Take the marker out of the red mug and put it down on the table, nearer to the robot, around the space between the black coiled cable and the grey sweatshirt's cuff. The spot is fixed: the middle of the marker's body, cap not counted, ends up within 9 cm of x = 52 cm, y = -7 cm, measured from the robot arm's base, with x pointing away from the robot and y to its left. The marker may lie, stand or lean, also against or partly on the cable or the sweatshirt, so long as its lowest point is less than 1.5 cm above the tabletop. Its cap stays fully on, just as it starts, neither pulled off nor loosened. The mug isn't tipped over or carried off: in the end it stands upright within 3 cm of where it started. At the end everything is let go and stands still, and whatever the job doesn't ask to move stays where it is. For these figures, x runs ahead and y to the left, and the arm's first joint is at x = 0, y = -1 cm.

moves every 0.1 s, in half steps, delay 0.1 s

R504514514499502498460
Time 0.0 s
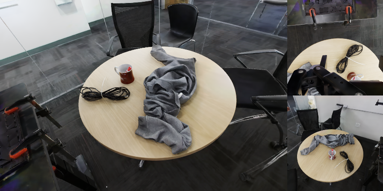C547 R421485333474596501447484583088e336423273

R509526529499504498460
R518560566499512494460
R526586598499518492460
R530610622497526488467
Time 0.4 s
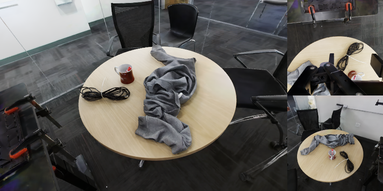C547 R423489338476597502449485585060e338422274

R532622632496530486477
R535628633495536485486
R537628632495540485500
R538628630496542482500
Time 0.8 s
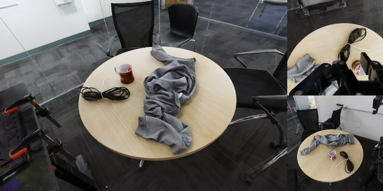C547 R428507356484599502460491591032e345420283

R539626632496544482500
R538628630496546482500
R542630628496548480500
R544632625495548478500
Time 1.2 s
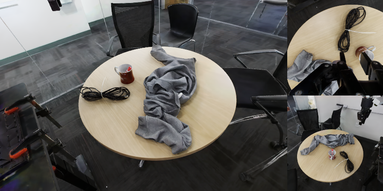C547 R433526375494600503480496598032e356419295

R549632625494548476500
R551632629495546478500
R554634631495546478500
R556638631496544480500
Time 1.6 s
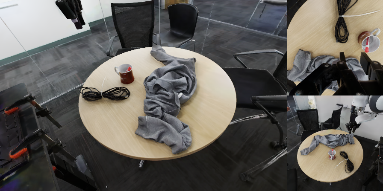C547 R438546392506600500503500600032e370422310

R558642630496544480500
R560646626497542479500
R563650623497540479500
R567654617498536481500
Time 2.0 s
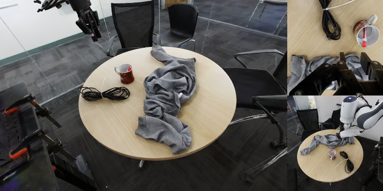C547 R443567408515599495524502597032e385434329

R569658611496532482500
R571658600497526484500
R570656589498518486500
R563638568500512489500
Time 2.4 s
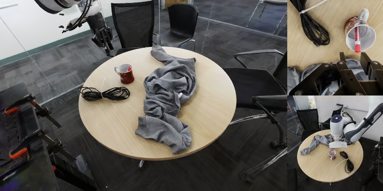C547 R449590421520598490539502592032e392452347

R558620551500506491500
R549588535503504492500
R542560525503502492500
R531530521501502493500
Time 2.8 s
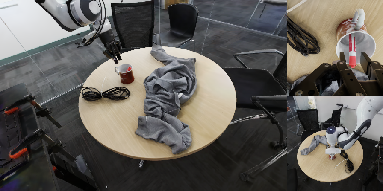C547 R455609426521597488542502591032e396469356

R523508518501500493500
R515496515502500495500
R514494511
R512494508
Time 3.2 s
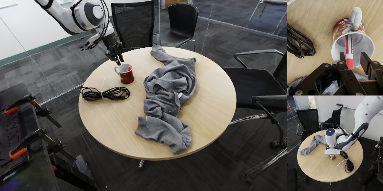C547 R457612428522597489542501591032e397473357

R511496506
R508496503
R505498502
hold
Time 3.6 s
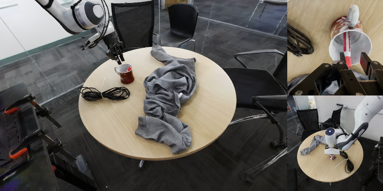C547 R458611429523597489542500591032e397473357

hold
hold
hold
hold
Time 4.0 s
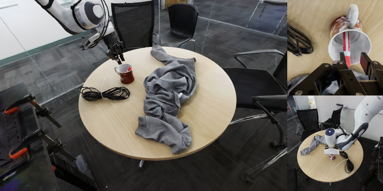C547 R458611429523597489542500591032e397474358

hold
R505514498
R513530494
R518552492500502500500
R523572492
R522576495
R519572498
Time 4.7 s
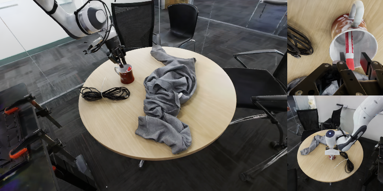C547 R460617427524596488542501591032e398478358

R516558502
R515544504
R513530505
R511522504
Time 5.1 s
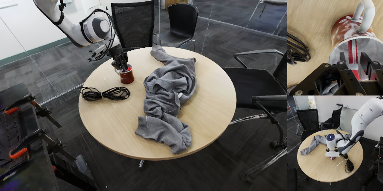C547 R462626426524596487542501591032e399485360

R508514503
R506508504
R505504502
R503502503
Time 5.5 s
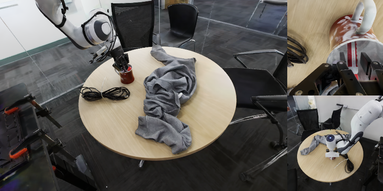C547 R463628426525596488542501591032e400488360

hold
hold
hold
hold
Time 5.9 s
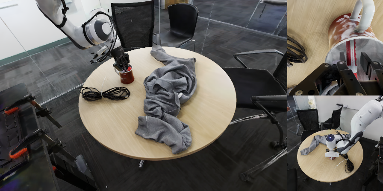C547 R464628426525596488542500591032e400488360

R495502502503502503467
R493500503501502502467
R492500501501500502471
R494498501501500502480
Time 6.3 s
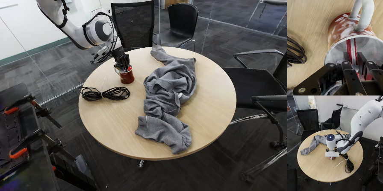C547 R464628426524596489543500590018e400488360

R497498499500500500483
R497498499500500500483
R501490497500500500483
R503484497
R508462492
R513440490
R520406480
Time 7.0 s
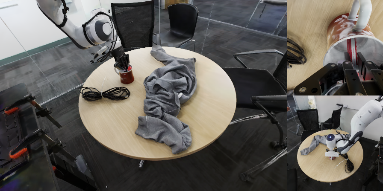C547 R464627427524596489544499590017e400487359

R520382471
R516366458
R510360448493500503490
R500382445493500503490
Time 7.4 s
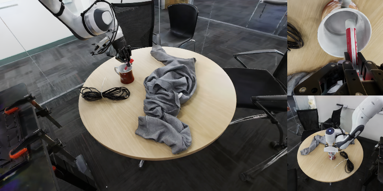C547 R470614427526596492544496590017e401479357

R491408449493498503490
R481444458494498505490
R480470465494500505490
R481486471495500504490
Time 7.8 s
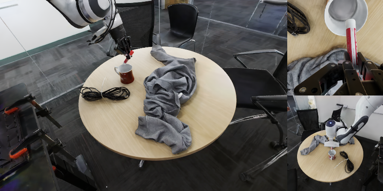C547 R471601424525596491543497590017e400468353

R485490476495500502490
R488490479
R490488483
R491486484
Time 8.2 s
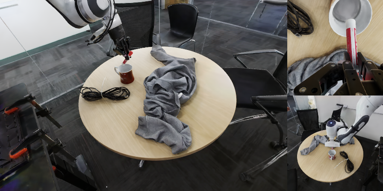C547 R470601422524596490543498590017e400467353

R494488487
R497490493
R498496496
hold
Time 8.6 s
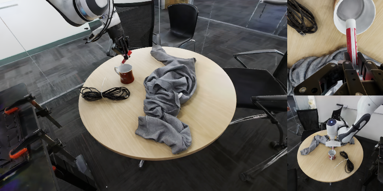C547 R469599420524596489543500590017e399465352

R501504502
R502504504
R503504503
R503504503
R503504503
R503504503
R503504503
R503504503
R503504503
R503504503
R503502503
R504502505
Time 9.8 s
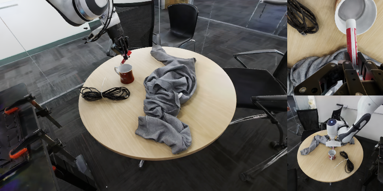C547 R469599420524596488543500590017e399464352

R504500505
R504500505
R503500503
hold
hold
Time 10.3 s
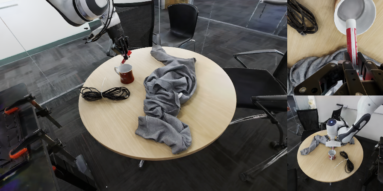C547 R469600421524596489543500590017e399465352

hold
R499500483502500504490
R497500464504502505490
R490504419512506517490
R481508377518508527490
R471510342528514542490
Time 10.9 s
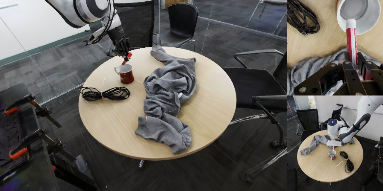C547 R470602416521597490545500590017e401464349

R462508326535516550490
R456514327540518556490
R452520333543518557490
R450538349545520557490
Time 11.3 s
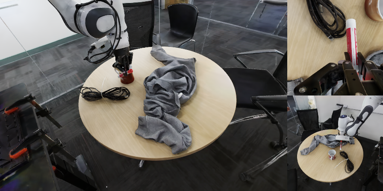C547 R468608391496600502552500585017e414460331

R453556365544520555490
R456584391542518551490
R460604415539518548490
R469608450532514538490
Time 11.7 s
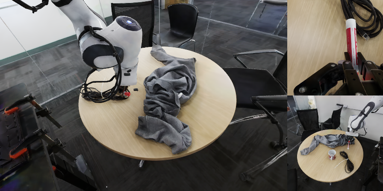C547 R463618366470593522560501580017e427466306

R482604479526512528490
R492584506518508516490
R498566521513506510490
R502544523509504505490
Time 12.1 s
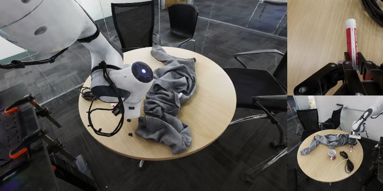C547 R460635358460586532564501577017e434481294

R504530520506502504490
R505518515505502502490
R504512514
R502506510
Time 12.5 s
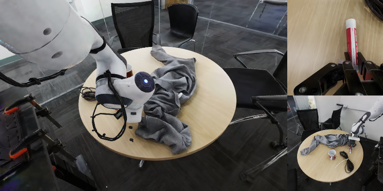C547 R460641359459585534564500576017e436488294

R501500508
R499496507
R499494507
R499494507
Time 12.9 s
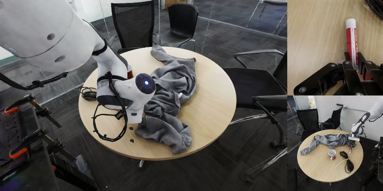C547 R460642359459584535565500576017e436490294

R498494505
R499494503
R498496501
R499496498
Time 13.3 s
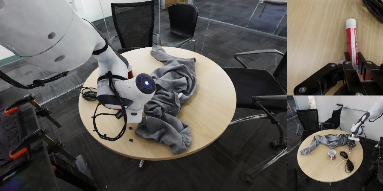C547 R460642360459584536565499576017e436490295

hold
hold
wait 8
R497498499500500500540
R497498499500500500540
